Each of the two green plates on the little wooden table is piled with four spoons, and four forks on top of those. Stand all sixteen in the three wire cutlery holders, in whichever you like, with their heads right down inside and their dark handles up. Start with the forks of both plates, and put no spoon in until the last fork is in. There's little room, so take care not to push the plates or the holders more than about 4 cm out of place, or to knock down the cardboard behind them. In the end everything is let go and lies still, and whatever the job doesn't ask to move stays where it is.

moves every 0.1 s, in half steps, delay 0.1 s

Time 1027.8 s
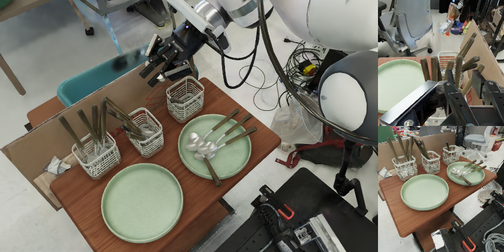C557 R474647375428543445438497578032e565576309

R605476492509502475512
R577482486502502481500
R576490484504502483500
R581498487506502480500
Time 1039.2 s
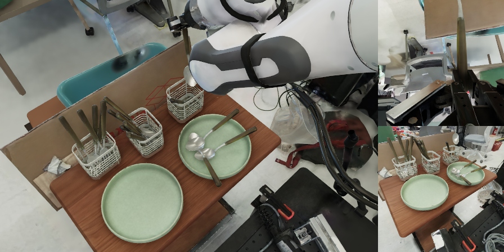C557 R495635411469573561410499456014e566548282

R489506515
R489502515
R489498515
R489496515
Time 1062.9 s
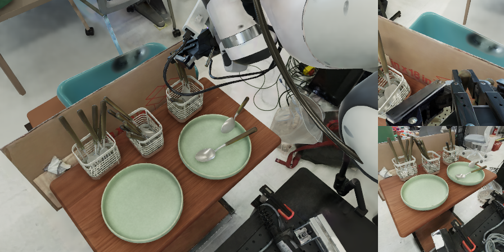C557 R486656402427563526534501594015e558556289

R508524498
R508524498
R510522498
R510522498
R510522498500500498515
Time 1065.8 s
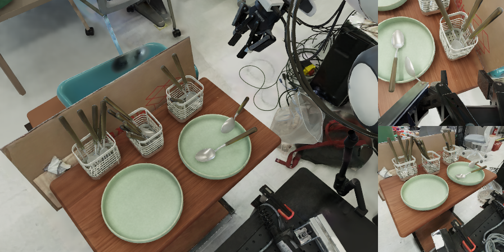C557 R530654405448583479459497591045e570566303

R553550508502464483500
R554556510504462483500
R556560510506460480500
R549550507504464483500
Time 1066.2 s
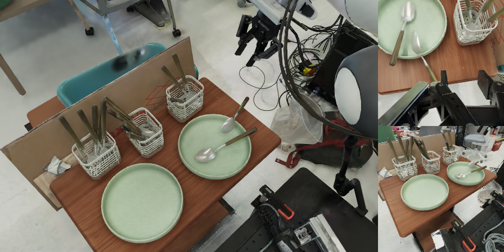C557 R537664406458587474443497582045e570572308

R547558508504462483500
R547564508506460482500
R543556507507464484500
R535562508509464484500
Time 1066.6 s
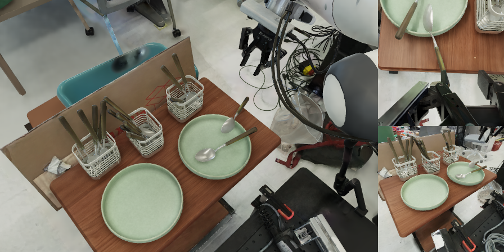C557 R542674406468590470428497570045e569578312

R527562512509466484500
R521558512509468484500
R513538511507476486500
R509532510506484488500
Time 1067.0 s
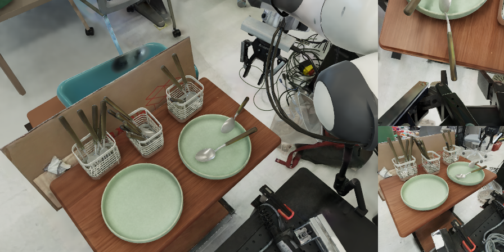C557 R546685406476592469418498558045e568583314

R507524511506488490500
R508522508504490491500
R508518506504492491500
R508516506502494489500
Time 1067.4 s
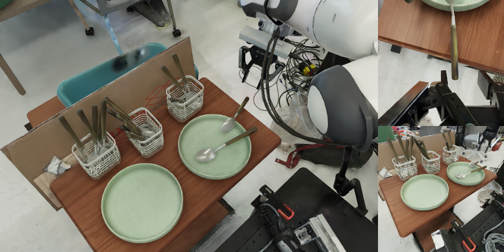C557 R546690407478593470415497553045e567585315

R505514505502496489500
R505512505502496491500
R506508507502496491500
R506506507502496491500
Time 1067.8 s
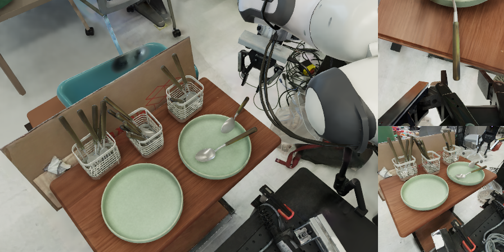C557 R546693407479593470415497552045e566587315

R506506507502498491500
R506502507502498491500
R505498505500498492500
R505494505500498492500
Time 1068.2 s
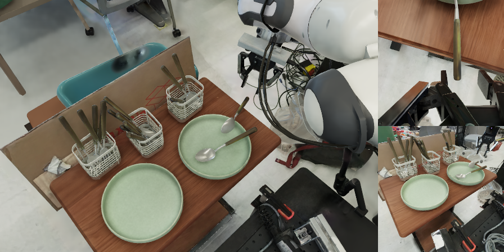C557 R546695407479593470415497552045e566587315

R503492505500498492500
R503492505500498492500
R503492505500498492500
R503492505500498492500
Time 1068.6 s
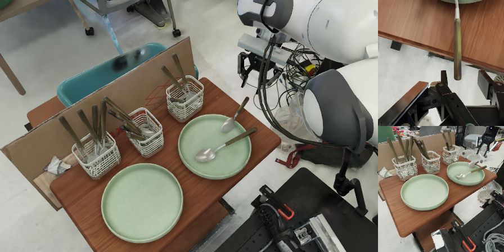C557 R546695407480593470414498551045e566588315

R502494501501500494500
R504496499
R505498497
R505498497
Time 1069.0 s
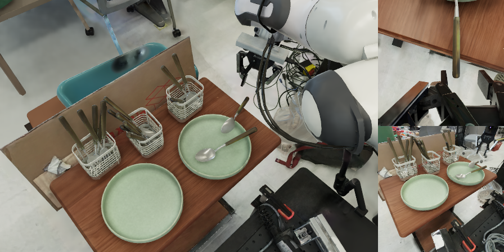C557 R546695408482594471414499550045e565588315

R505498497
R501500498
R500500498
hold
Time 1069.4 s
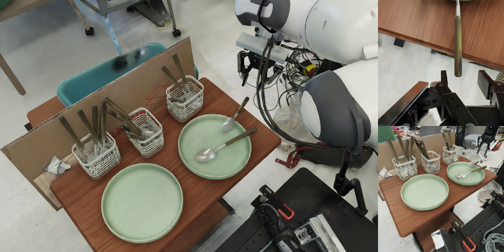C557 R547695408483594471414500551045e565588315

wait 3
R493526497498498500485
R486546495498494500485
R485554495500494500488
R485558499500494502500
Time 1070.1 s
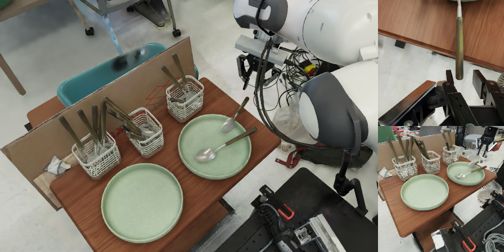C557 R546697406484594469414502551031e565589316

R489552507503496503500
R493544514505496503500
R493532516505498505500
R493526516507498504500
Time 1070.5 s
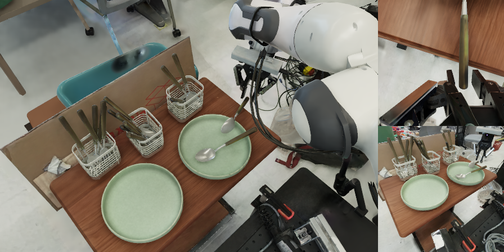C557 R546705405485593467413504550030e564593317

R493522516506498507500
R493522514506498507500
R491518514506498507500
R492516510506498507500
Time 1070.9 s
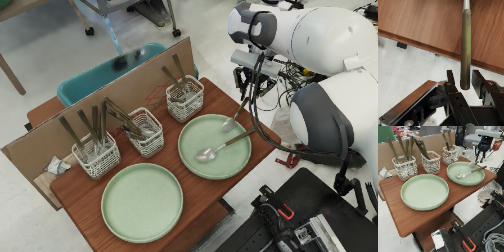C557 R546708405486594468413504549030e563595317

R493516506506498507500
R493514504506498507500
R493512504506498507500
R490508502506498507500
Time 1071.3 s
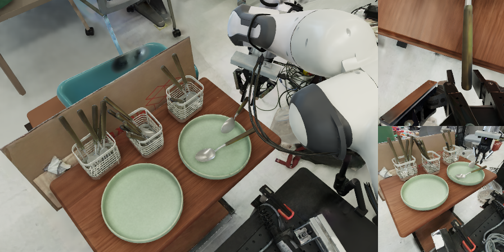C557 R546709405486594468413504550030e563596317

R490506502504498507500
R490504502504498507500
R490504502504498507500
R492504500504498507500
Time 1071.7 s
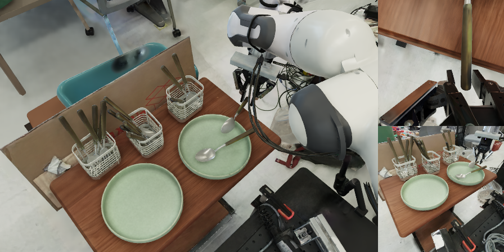C557 R546710405486594469413504549030e563596318

R496502499502498508500
R500498498501500506500
R501494498
R501492498
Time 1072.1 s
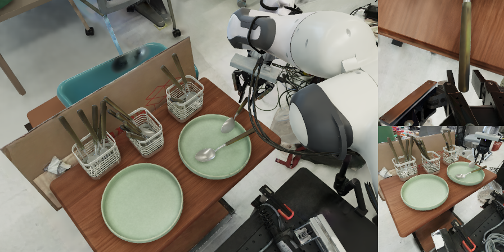C557 R545711406484594470413501549030e564596318

R499490496
R497492497
R498494499
R500498498
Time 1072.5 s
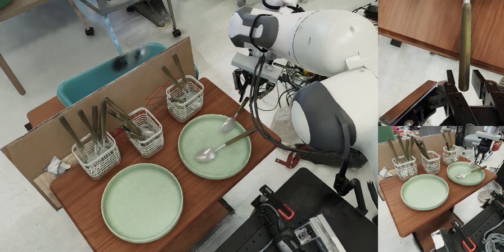C557 R545710405483594470413500549030e564595317

hold
hold
hold
hold
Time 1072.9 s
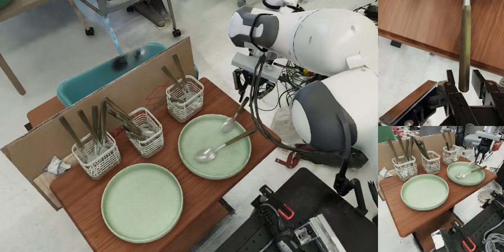C557 R545710405483594470413500549030e564595317

hold
R500502502500498500470
R500502502500498500470
R500500502500498500473
R500500502500500498483
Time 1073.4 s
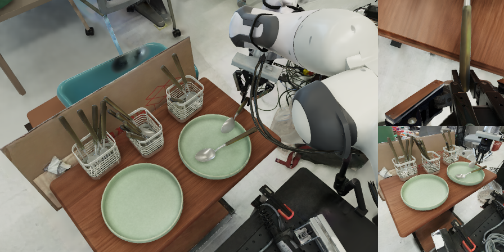C557 R545710405483594470413500549015e564595317

R500500502500500498487
R500500502500500498487
R501476504500500498487
R503454505
R504416507501498498490
R505384505501496498490
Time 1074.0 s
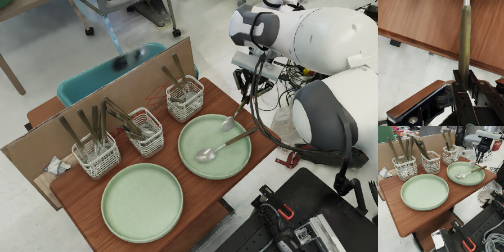C557 R545708406482594471413499549013e564593317

R497358495512488489490
R488346482523480482490
R465348457532476478490
R449356438538474479490
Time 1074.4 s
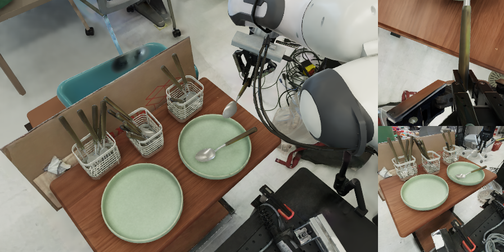C557 R543689410487597478410498543013e563582311

R438368418541474480490
R437378408541474482490
R438386401541476484490
R438390401542478486490
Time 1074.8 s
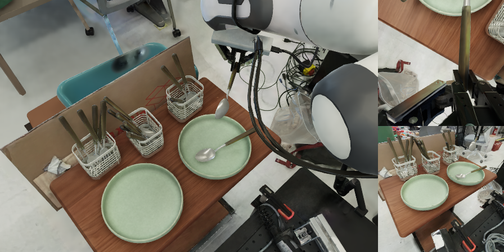C557 R530668404499600499404499528013e557562295

R434394402543480490490
R431396405545480492490
R427400406546478495490
R423402407547478497490
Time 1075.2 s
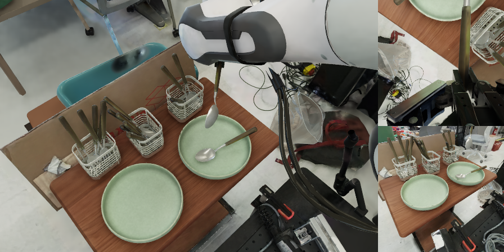C557 R517652393505597523401501514013e559547277

R419408406545478500490
R415412407546478502490
R423426417540480505490
R431440426534482506490
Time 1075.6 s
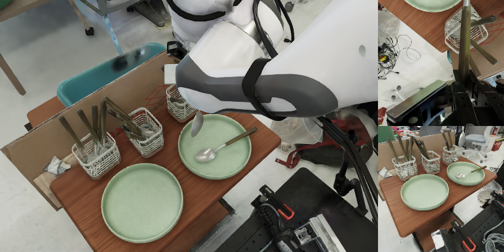C557 R502638381503589546400502501013e566540264

R438450436530484507490
R459464454522490505490
R455468457522490505490
R446468455524488507490
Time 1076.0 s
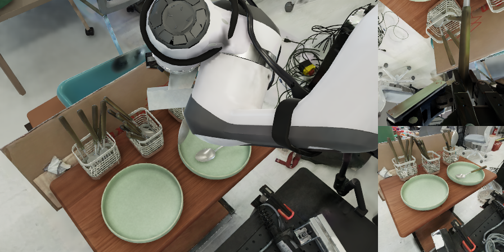C557 R492631372496581559400502492013e572537258

R435466449528486508490
R449474458520490508490
R447476457520490508490
R443476456522490507490
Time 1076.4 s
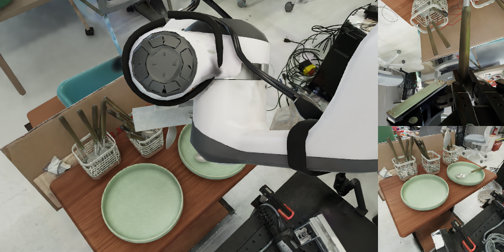C557 R483627366490573568401501485013e573537256

R433474450527488508490
R447482459520490508490
R445484459523490509490
R443486460525490509490
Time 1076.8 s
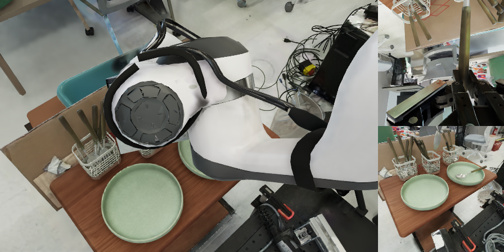C557 R473625359483564575403501477013e572537254

R433486452529488510490
R448490463522494507490
R442494464523494509490
R435496466525492511490
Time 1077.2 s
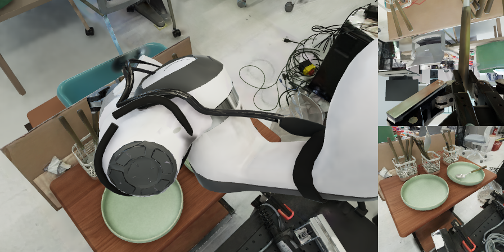C557 R464623352475554580405500470013e571537253

R422500463527488512490
R436502474523492509490
R428504480523492509490
R418504484526490513490
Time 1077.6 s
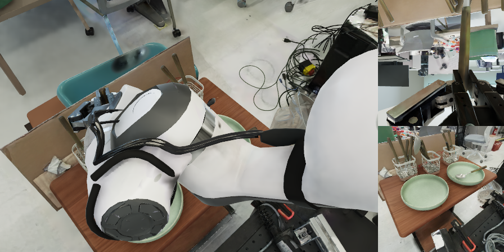C557 R456623345468544584407501464013e568537252

R402504484528488514490
R416506491522490513490
R421516512519490512490
R430520533519492512490
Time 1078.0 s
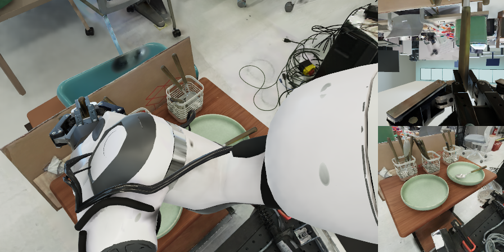C557 R446625341461533586409501458013e562539254

R434522544519492512490
R445520537515494511490
R453520538511496510490
R462516538508498508490
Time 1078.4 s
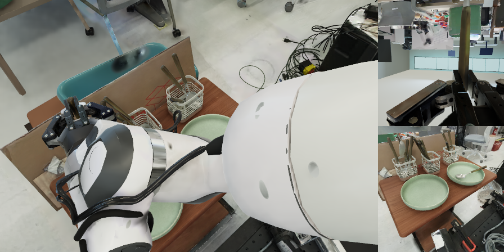C557 R439628344456524587411502455013e555542256

R465512537506498507490
R471510535506500507490
R475508535506500507490
R477508532503500505490
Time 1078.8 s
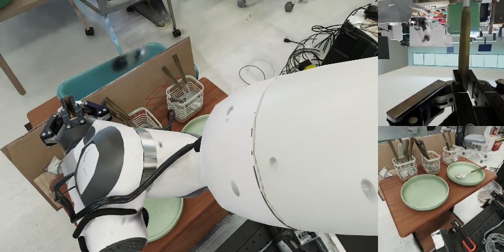C557 R437630347455522587411501454013e551544258

R477508532
R478508530
R478508530
R481506525
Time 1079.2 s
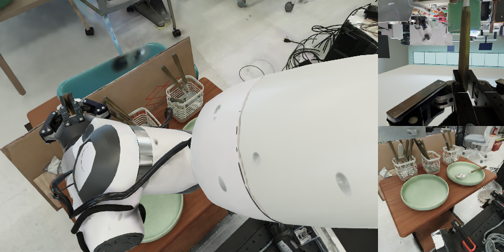C557 R435631349455521587411501454013e549545259

R482504521
R486502518
R485502516
R487502515
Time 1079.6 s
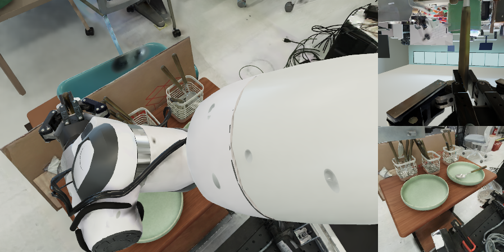C557 R435631350456521587411501454013e548546260

R487502515
R489502513
R492504508
R495502503
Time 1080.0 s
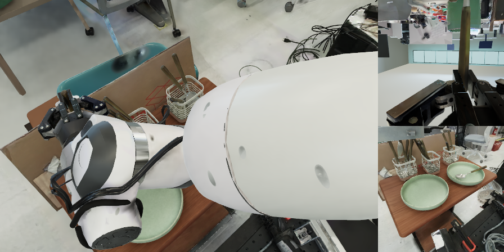C557 R434632352455520587411500454013e547546261

hold
hold
hold
hold
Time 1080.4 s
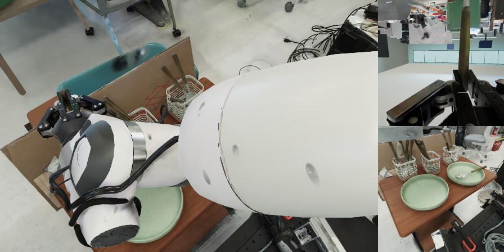C557 R433632352455519587411500454013e546547261

R491524512491500496490
R477548526481500490490
R479574525483500490490
R482586521490502492490
R488588509494502493490
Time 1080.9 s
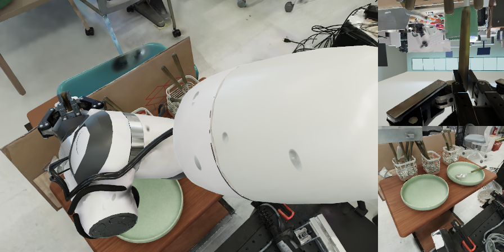C557 R431637355454526585412498453013e544549264

R487578499
R489560496
R491542496
R493526497
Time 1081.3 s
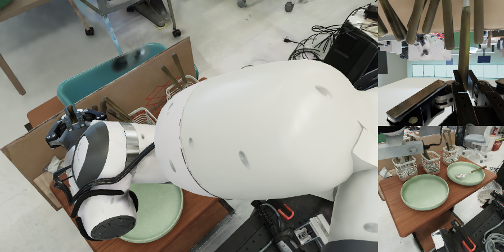C557 R431650355455530584412500453013e538554266

R494520499
R496516499
R496514501
R496512501
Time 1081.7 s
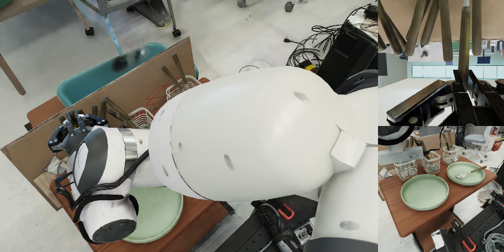C557 R430654354455530584412500453013e537555267

R500512498
R501512498
R503510495
R503506497e503502512
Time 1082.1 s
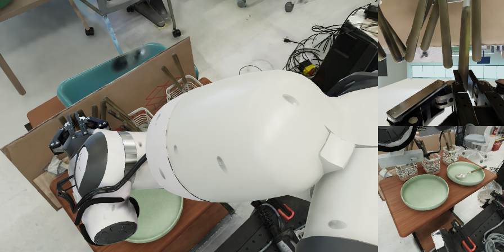C557 R430656354455530584412499453013e536556268

R503502497e505502511
R506502499
R506502499
R505502497
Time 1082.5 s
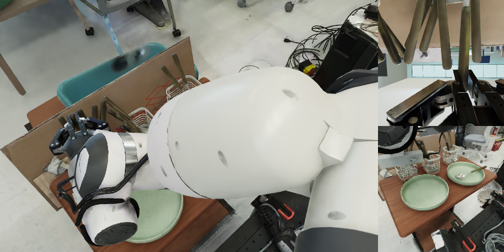C557 R430656354455530584412499453013e536556269

R505502497
R505502497
R506502499
R506502499
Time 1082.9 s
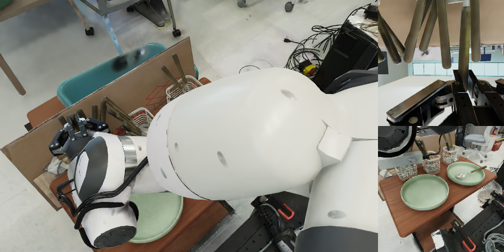C557 R430656354455528585411499454013e536557269

R504502501
hold
hold
R500496500
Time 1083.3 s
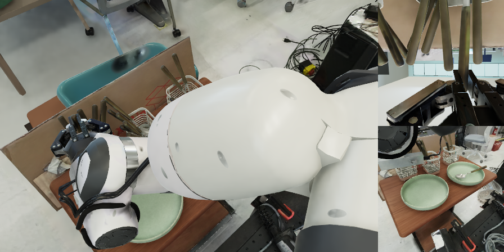C557 R431657354456529585411499454013e536557269

R500496500
R500496500
R500496500
R500496500
R500496500
R500496500
R500496500
R500496500
R500496500
R500496500
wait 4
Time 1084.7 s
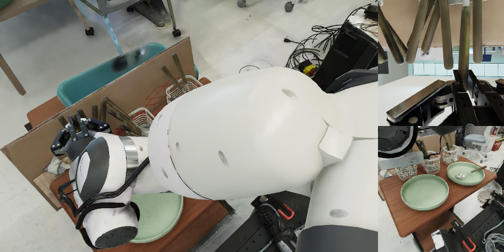C557 R431656354456529585411500454013e536556269

hold
hold
R500500498500500500517
R500500498500500500517
R501498498500500500517
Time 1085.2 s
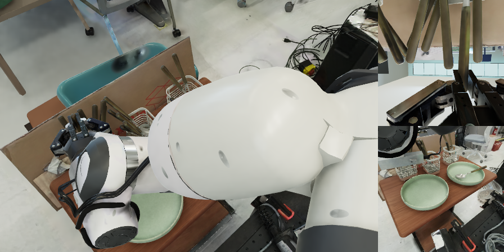C557 R431656354456528585411500454018e536556269

R501498496500500500508
R512472483
R524448470498500499500
R552442469488510494500
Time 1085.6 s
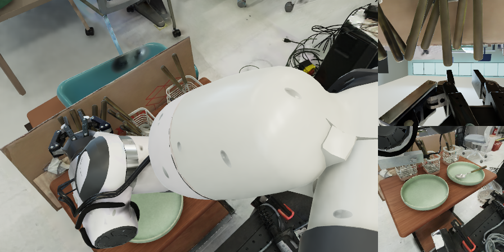C557 R431655354455528585411500454031e537555268

R580446473479520490500
R581462479477522491500
R590476489473526490515
R600490499469530489515
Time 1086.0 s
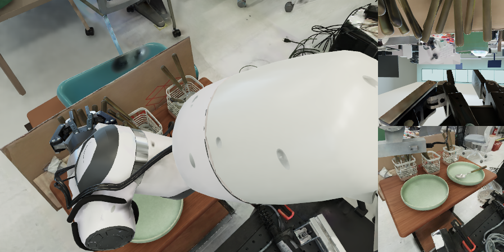C557 R439646351464535586408500461032e545549264

R581500502473524492512
R581502504472526494500
R588504506470530495500
R571506504474526496500
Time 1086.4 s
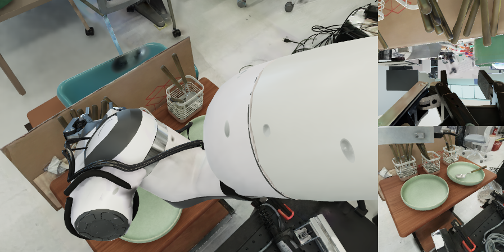C557 R451645352478547586403500475046e551545262

R576504507472528496500
R584506509469530499500
R569506506473524500500
R576506509473526500500
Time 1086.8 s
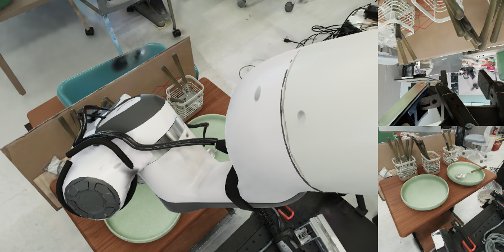C557 R462645354492558581401501490046e555543261

R582508510469530501500
R567508505474526502500
R574508509474528502500
R582510510472532504500
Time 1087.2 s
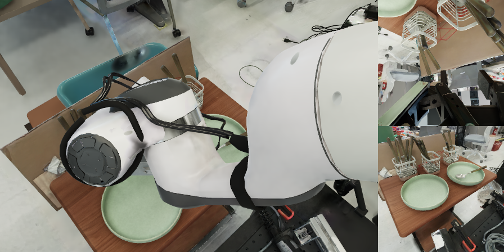C557 R472645356502568573400500503046e559541261

R569510506476528503500
R574510509474530504500
R582512508470534505500
R567512505477528505500
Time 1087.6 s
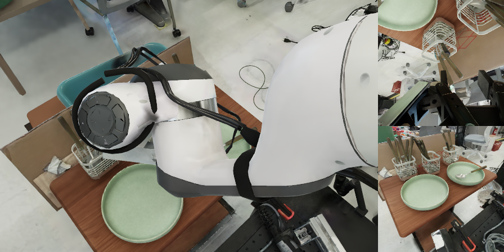C557 R483647358511577563401500517046e562540261

R574512508475530508500
R580516508473534508500
R566514503477528507500
R571516506476530510500
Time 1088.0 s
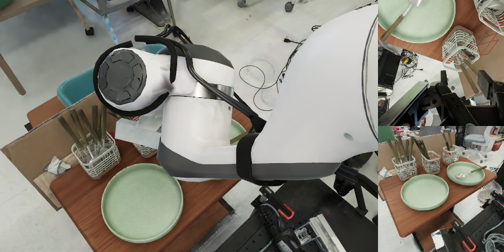C557 R493649361517584551405500531046e564540261

R578520507474534510500
R563516504478528509500
R567518507476530512500
R573522506475534514500
